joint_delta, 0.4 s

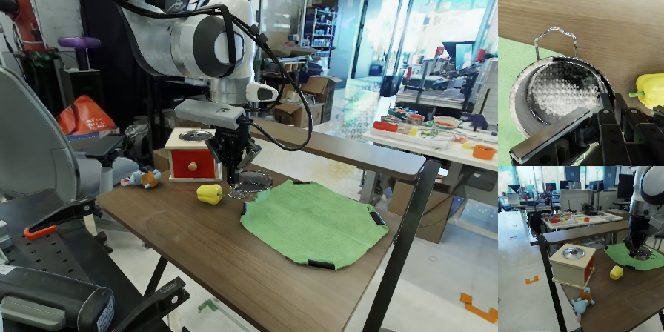R joints 4 40 3 -108 -7 150 -1, 622 83 97, 1 -2 -100, -24 97 -2, 9. Camera 244 -343 379, 65 64 -41, 72 -70 3

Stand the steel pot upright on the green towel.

R473570488646535419528491
